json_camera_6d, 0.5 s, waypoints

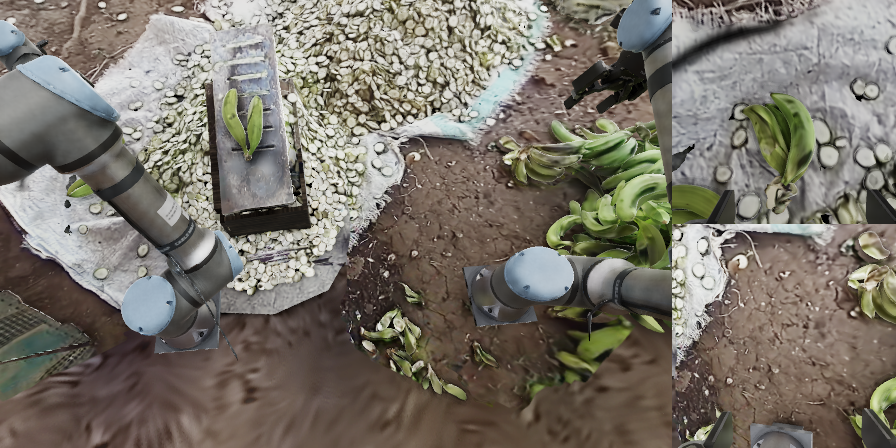R 529 -248 747, -25 41 88, 97 2 26, 87. L -775 -355 1043, -19 14 97, 71 -66 23, 87. Camera 1032, -1 -39 -92
{"right": {"position": [0.529, -0.248, 0.747], "rotation": [-0.085, -0.913, 0.399, 0.966, 0.023, 0.258], "gripper": 0.087}, "left": {"position": [-0.775, -0.355, 1.043], "rotation": [-0.674, -0.738, -0.019, 0.715, -0.659, 0.235], "gripper": 0.087}}

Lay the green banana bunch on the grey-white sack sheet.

{"done": true}
